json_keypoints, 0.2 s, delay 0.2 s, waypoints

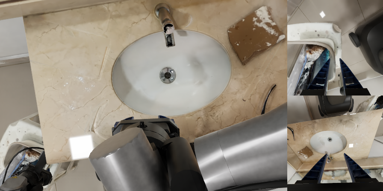R 252 -28 285, 14 -5 -99, 10 99 -3, 55. L 36 464 -254, 5 6 -100, -55 -83 -8, 30. Camera 317 -42 831, -2 2 -100, -15 -99 -2
{"right": {"points": [235.5, -22.9, 403.4, 248.9, -65.9, 286.0, 256.1, 9.0, 283.5]}, "left": {"points": [30.8, 456.1, -134.2, 22.7, 442.9, -255.8, 49.8, 484.3, -252.0]}}

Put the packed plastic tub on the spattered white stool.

{"right": {"points": [235.0, -22.7, 403.3, 248.7, -66.2, 286.0, 256.3, 9.3, 283.4]}, "left": {"points": [30.7, 455.2, -128.8, 22.6, 442.2, -250.4, 50.3, 483.6, -246.4]}}
